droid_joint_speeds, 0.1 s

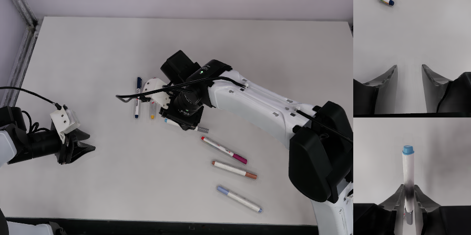R joints 43 126 104 -50 -10 -30, 331 30 66, 10 34 -93, 97 -25 2, 11. L joints 24 86 38 -31 62 77, 273 283 64, 44 -77 -45, -86 -51 2, 30. Camera -21 40 780, 46 1 -89, 3 -100 0

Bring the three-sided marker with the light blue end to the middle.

[0.19, 0.59, 0.99, -0.43, -0.04, -0.14, 1.00, 0.00, 0.00, 0.00, 0.00, 0.00, 0.00, 0.68]
